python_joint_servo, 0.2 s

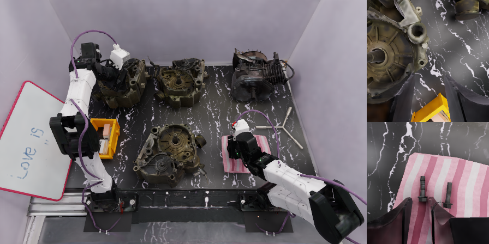R joints 32 56 13 1 11 12, 233 -196 34, 74 21 -64, 27 -96 -1, 24. L joints 5 108 104 -54 28 37, 453 288 200, 52 -42 -74, -63 -77 0, 40. Camera -183 18 949, 51 0 -86, 0 -100 0
right.servo_j([0.552, 0.970, 0.231, 0.023, 0.193, 0.207])
right.gripper.move(0.024)
left.servo_j([0.090, 1.880, 1.824, -0.950, 0.484, 0.651])
left.gripper.move(0.040)

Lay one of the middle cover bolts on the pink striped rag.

right.servo_j([0.513, 0.903, 0.313, -0.104, 0.174, 0.179])
